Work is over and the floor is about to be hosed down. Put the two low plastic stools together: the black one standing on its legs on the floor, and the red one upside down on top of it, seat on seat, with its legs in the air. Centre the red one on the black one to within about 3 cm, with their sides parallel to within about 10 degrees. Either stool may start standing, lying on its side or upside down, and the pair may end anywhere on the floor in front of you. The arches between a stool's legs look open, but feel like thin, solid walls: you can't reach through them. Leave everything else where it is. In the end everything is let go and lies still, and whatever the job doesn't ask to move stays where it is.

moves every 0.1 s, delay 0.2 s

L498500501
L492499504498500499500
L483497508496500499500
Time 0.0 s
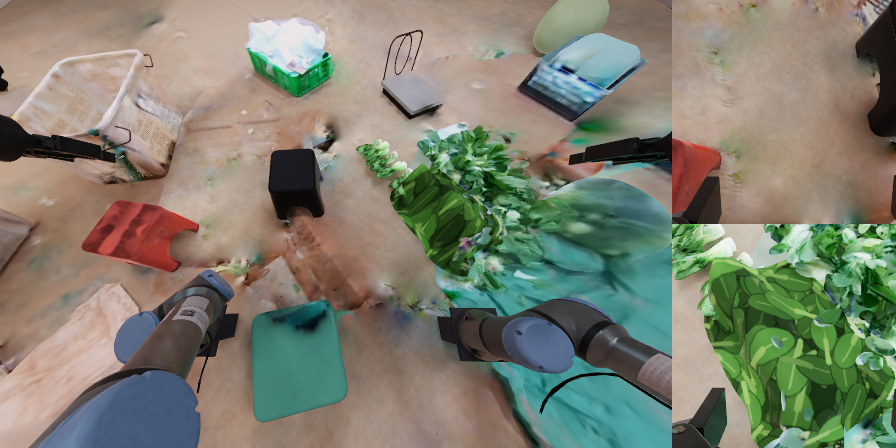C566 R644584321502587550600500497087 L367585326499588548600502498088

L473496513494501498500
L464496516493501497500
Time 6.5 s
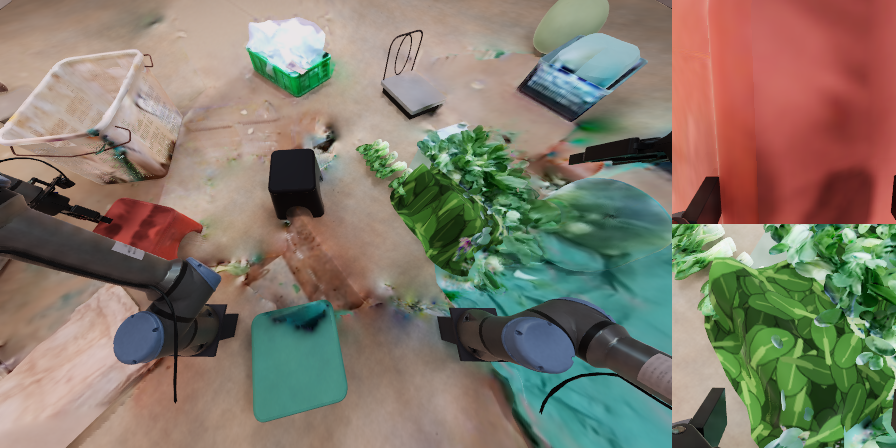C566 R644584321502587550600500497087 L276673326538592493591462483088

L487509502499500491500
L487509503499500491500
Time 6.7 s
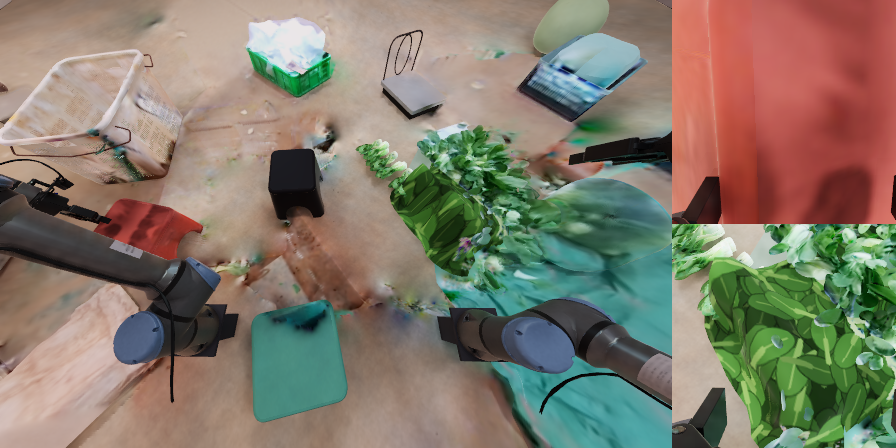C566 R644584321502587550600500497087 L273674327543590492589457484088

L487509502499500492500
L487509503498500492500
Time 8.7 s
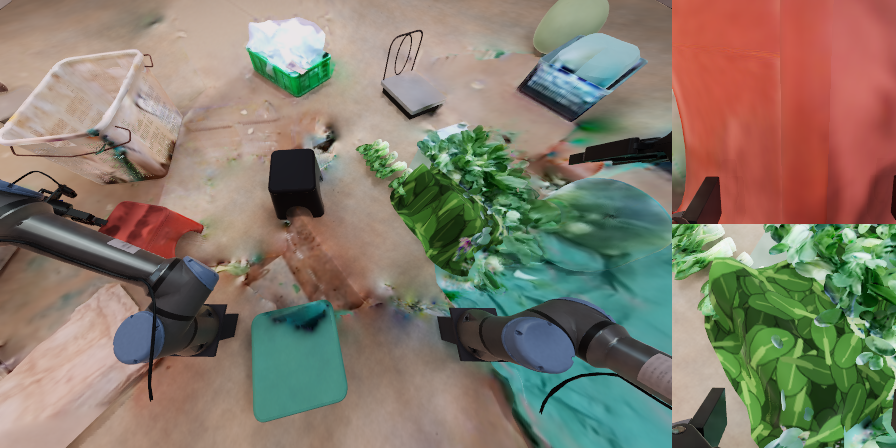C566 R644584321502587550600500497087 L261686329565575488573433486088

L498503500
L498503500
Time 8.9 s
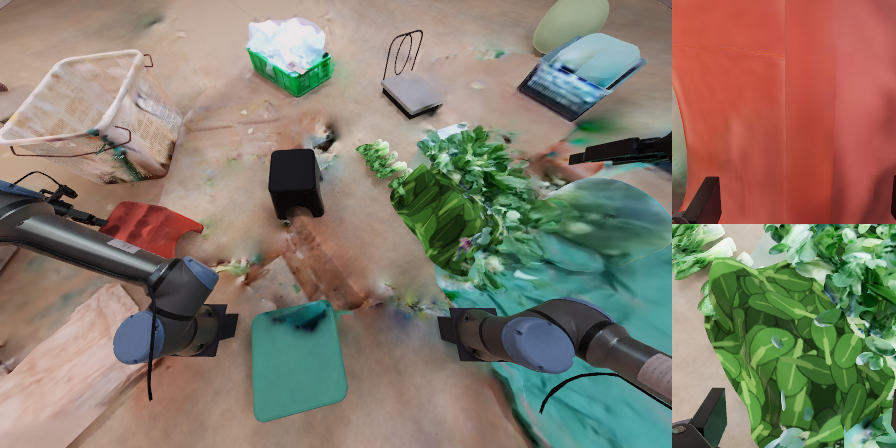C566 R644584321502587550600500497087 L261686329566574487573433486088

L498503500500500499500
L498503500
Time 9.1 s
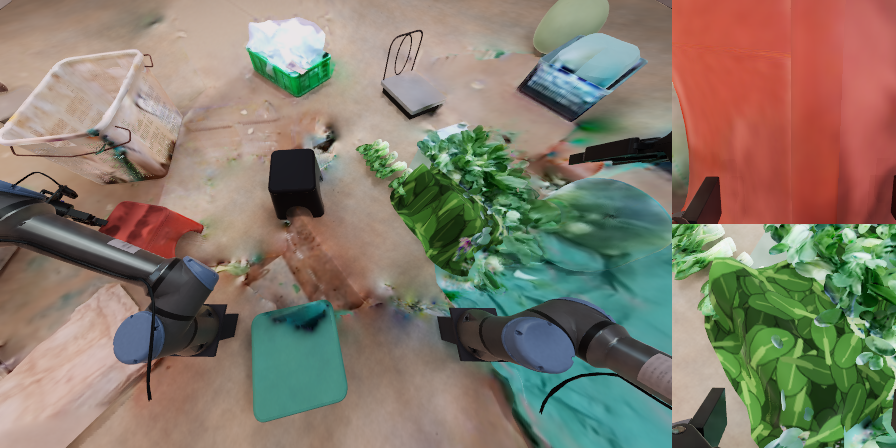C566 R644584321502587550600500497087 L261687329567573487572432486088

L498503500500500498500
L499503500
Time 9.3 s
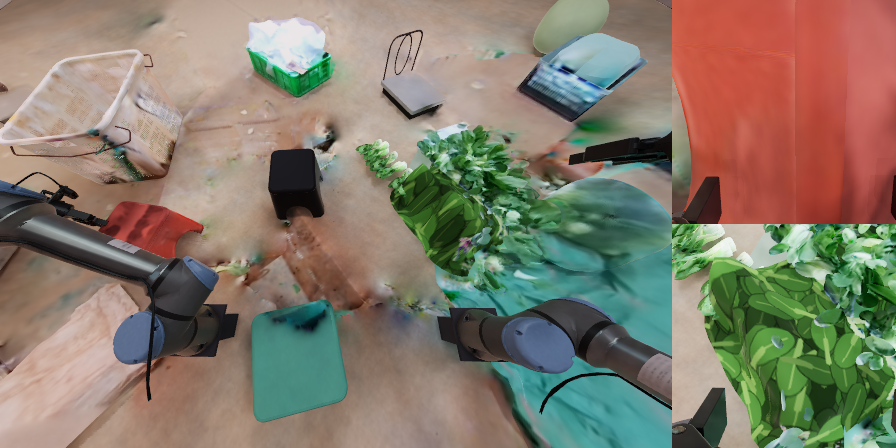C566 R644584321502587550600500497087 L260687329567573487572432486088

L498503501
L498503500
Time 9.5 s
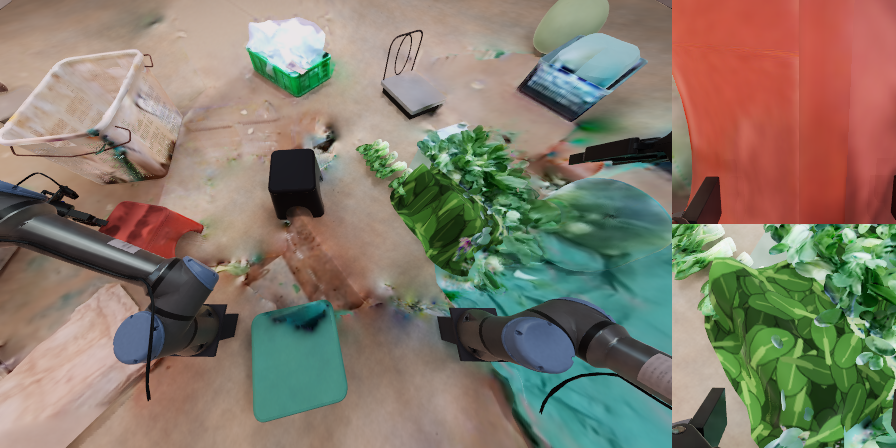C566 R644584321502587550600500497087 L260688329568572487571431486088

L498502500
hold
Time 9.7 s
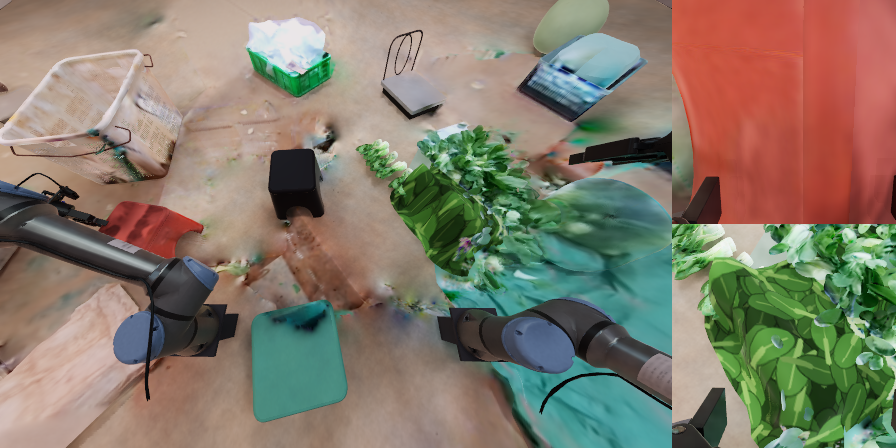C566 R644584321502587550600500497087 L260688329568572487571431486088

hold
hold
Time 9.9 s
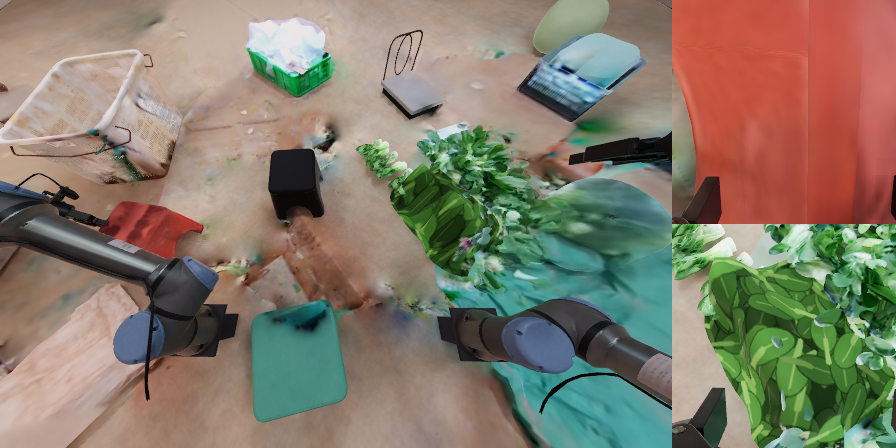C566 R644584321502587550600500497087 L260688329568572487571431486088

hold
L496494501
L488478503
L479458505
L476445505
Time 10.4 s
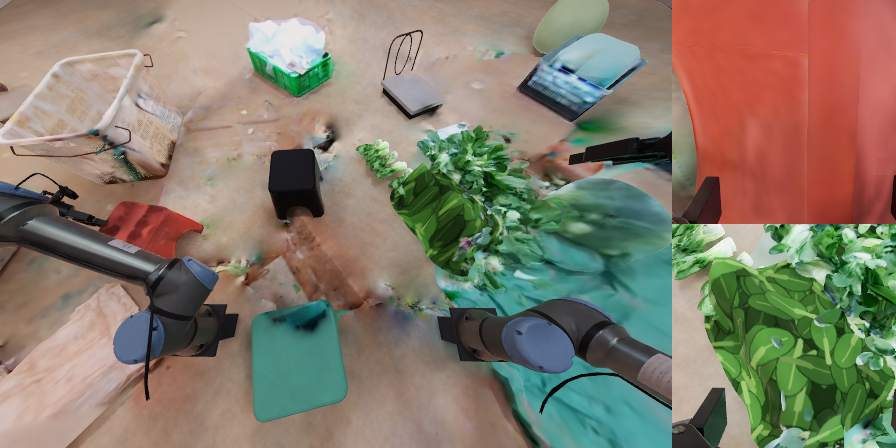C566 R644584321502587550600500497087 L259687329568572487571431486088

L480445503
L488460501
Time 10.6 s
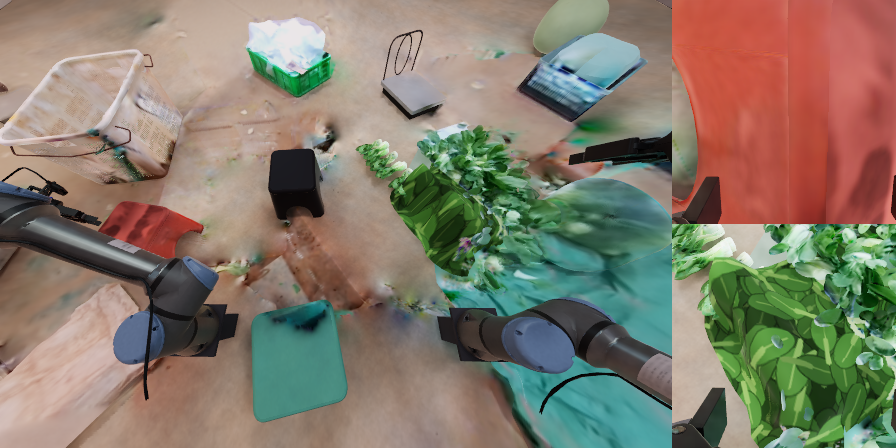C566 R644584321502587550600500497087 L254676331568572487571431486088

L495481500
L499496500
